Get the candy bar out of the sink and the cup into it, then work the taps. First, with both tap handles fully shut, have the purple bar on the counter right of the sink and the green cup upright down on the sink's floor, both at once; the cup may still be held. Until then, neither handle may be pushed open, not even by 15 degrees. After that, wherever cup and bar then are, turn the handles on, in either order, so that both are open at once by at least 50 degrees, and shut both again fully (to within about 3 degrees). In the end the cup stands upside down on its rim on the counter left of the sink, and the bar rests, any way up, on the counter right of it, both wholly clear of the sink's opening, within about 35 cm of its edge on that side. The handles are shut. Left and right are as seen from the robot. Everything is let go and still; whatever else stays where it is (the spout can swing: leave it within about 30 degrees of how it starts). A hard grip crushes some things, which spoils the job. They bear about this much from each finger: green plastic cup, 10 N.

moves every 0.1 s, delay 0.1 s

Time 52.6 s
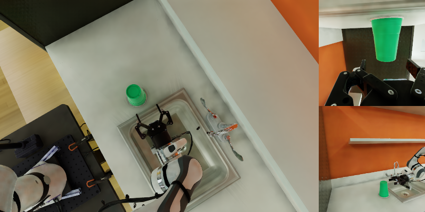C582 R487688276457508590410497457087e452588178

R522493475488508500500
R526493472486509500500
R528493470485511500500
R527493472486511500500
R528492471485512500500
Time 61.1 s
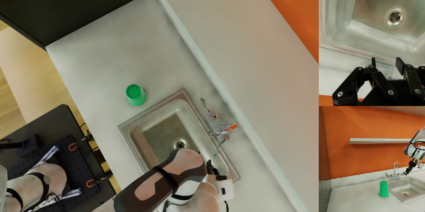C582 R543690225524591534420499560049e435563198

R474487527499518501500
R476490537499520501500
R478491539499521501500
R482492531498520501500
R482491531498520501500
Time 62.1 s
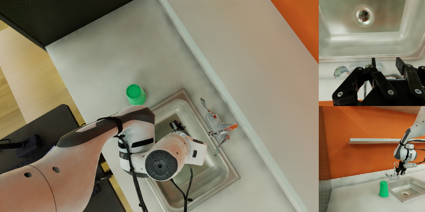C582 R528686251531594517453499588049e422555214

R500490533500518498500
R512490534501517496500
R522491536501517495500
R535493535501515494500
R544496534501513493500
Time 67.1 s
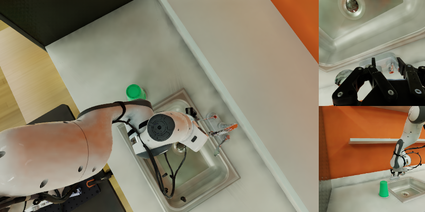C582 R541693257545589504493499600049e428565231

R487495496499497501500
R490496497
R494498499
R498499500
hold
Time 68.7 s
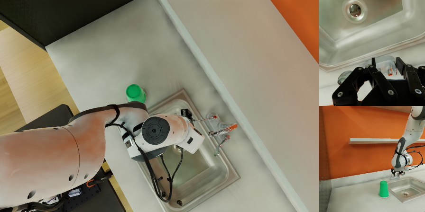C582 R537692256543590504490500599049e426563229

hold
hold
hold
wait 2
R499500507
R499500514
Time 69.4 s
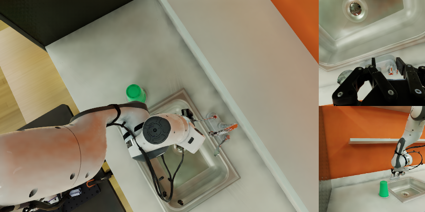C582 R537692256544590504490501599049e426563230

R500500528
R500501539500501499500
R500502535
R500503537500502499500
R502503538500502498500
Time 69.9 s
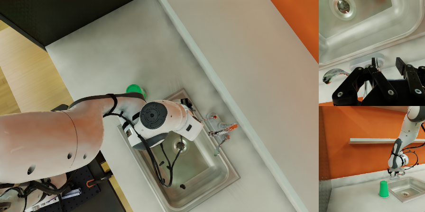C582 R537691269546589505490500599049e425565236

R504502531
R508502535499502498500
R512502537499503497500
R515502534499503497500
R517502530500502497500
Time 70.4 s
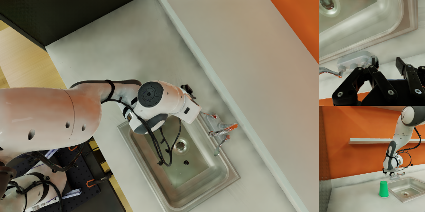C582 R539691282550587504492500600049e423570244

R517503522500502498500
R518503515
R516503510499503499500
R515503508
R511503505
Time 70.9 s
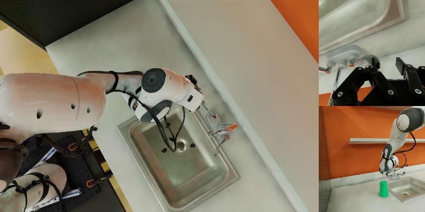C582 R544691289553585504492500600049e423574249

R508503503
R508503503
R508503503
R508503503
R508503503
R508503503
R508503503
R504503499500500501500
R499502494500498502500
R488501484500496504500
R478501474499493507500
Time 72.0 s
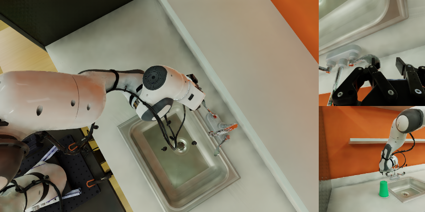C582 R544691289552585503493501600049e423574248

R473500471500493508500
R465495467500492509500
R459491466501491509500
R453489464500489510500
R460490473501491508500
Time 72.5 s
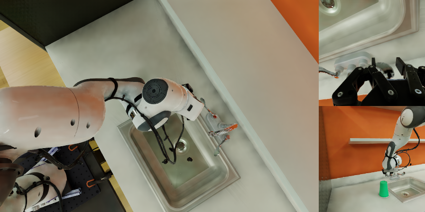C582 R538693279546589504487503599049e424569242

R463489469501489508500
R465490464500487508500
R466491458500485508500
R479491453500483506500
R490490452501481504500
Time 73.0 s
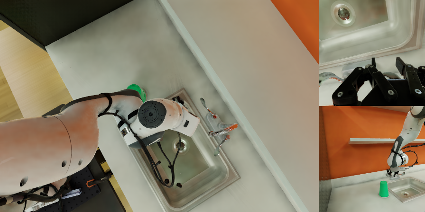C582 R529692267537592508475502597049e425562229

R498490456502481502500
R506492458502481500500
R512493460502481499500
R514494464502481499500
R518494465502481498500
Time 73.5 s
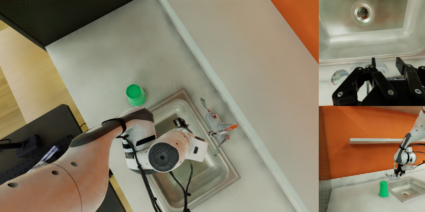C582 R533692250533593517455500589049e429559212

R522496466502480498500
R524497469502480499500
R527499469503480499500
R529499469503480499500
R529499470504481498500
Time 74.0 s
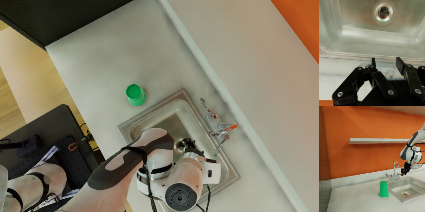C582 R541691233530592525434501576049e434562197

R533498473504481498500
R537498477504480498500
R536498484504482498500
R538498503504486498500
R539499519503490498500
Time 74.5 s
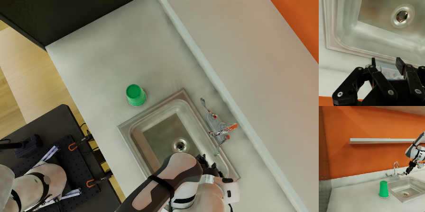C582 R551692222526591532422500563049e440568188

R532499524502493498500
R525499525501495499500
R520499521501496500500
R514497512
R509496504
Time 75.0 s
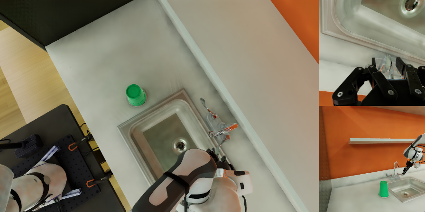C582 R561693230525590537418499557049e446575188

R506496500
R503495498
R502495499
R501495499
R501496499
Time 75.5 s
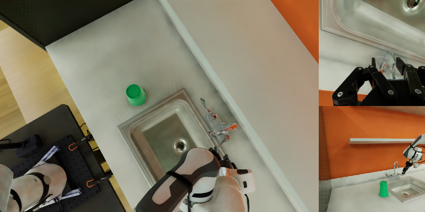C582 R562693230524590537418499557049e447576188

R500497499
R502498495
R504499490
R512499478501500499500
R519500469
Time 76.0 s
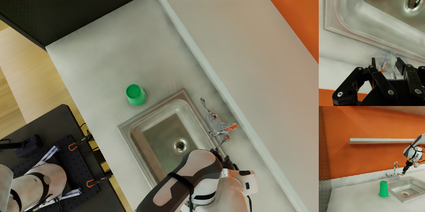C582 R563692229524590536418499557049e447577188

R516501474502499498500
R525502475504498497500
R534502478505497496500
R529502486504497496500
R534502491505497496500
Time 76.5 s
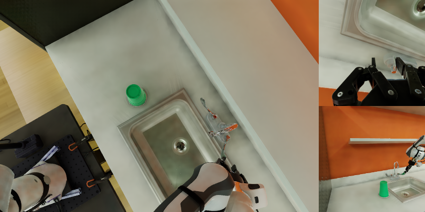C582 R570691220525589537418499557049e449580185

R537502495506496496500
R536501499505496496500
R534501501505497496500
R530502505504498496500
R527501507504498496500
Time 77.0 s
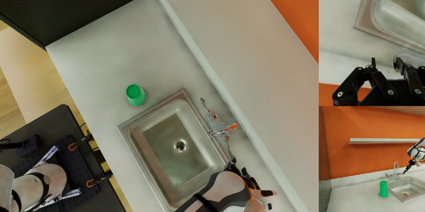C582 R580691218526587541417498556049e454589183

R524501508503497496500
R521501508503497496500
R516501507503498497500
R511501505502498497500
R508501504502498498500
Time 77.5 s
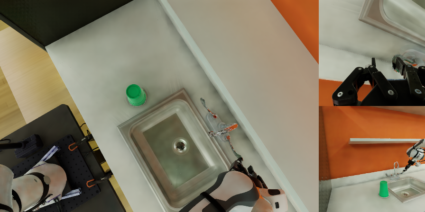C582 R586692220527586543416499555049e457594184

R507501503502499497500
R507501503502499497500
R507501503502499497500
R502497500502499497538
R497493497502500497538
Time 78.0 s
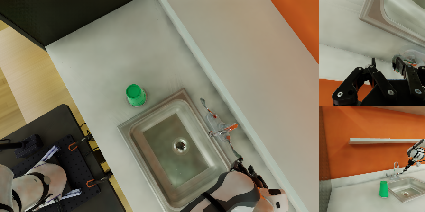C582 R586692220526586543416499554051e457594183

R482483488502500498536
R466473479502500498527
R448462469501500499518
R433454463501500500508
R440463472
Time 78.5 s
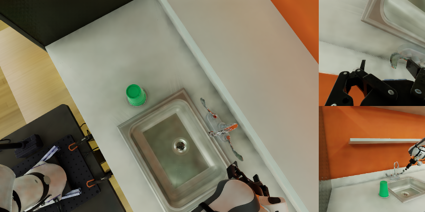C582 R582686215529584545416500554088e453589180

R437466474
R434470476
R445479484
R457487489
R469494495
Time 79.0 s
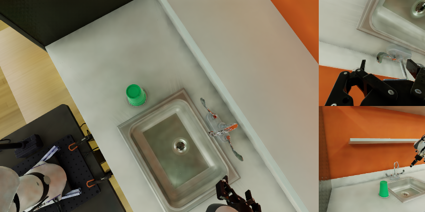C582 R567673205529584545416500554087e440573175

R477499499
R481500500
R484501499
R487503499
R490504501
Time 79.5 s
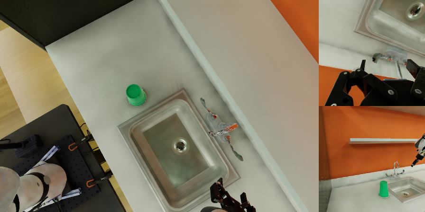C582 R563672204529585545416500554087e437569176

R495504502
R499503502
R502501501
R503500500
R503500500
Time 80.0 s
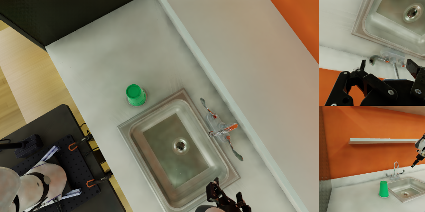C582 R561672205528585545416500554087e436567176

R503500500
R503500500
R503500500
R503500500
R503500500
R503500500
R503500500
R502501501
R502501501
R501502501
R501501501
hold
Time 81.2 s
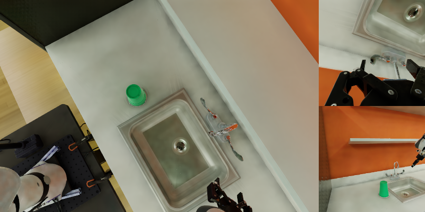C582 R561672205528585545416500554087e436568176

hold
hold
hold
hold
hold
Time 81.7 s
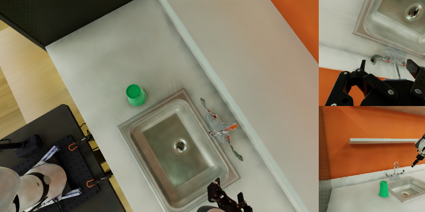C582 R562672205529585545416500554087e436568176

hold
hold
hold
hold
hold
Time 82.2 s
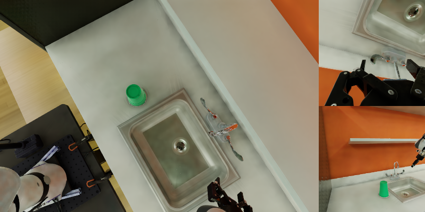C582 R562672205528585545416500554087e436568176

hold
hold
hold
hold
hold
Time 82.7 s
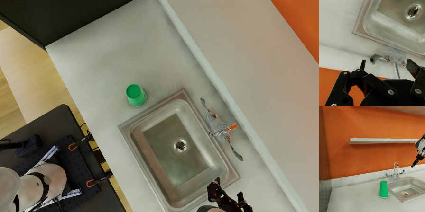C582 R562672205528585545416499554087e436568176

done
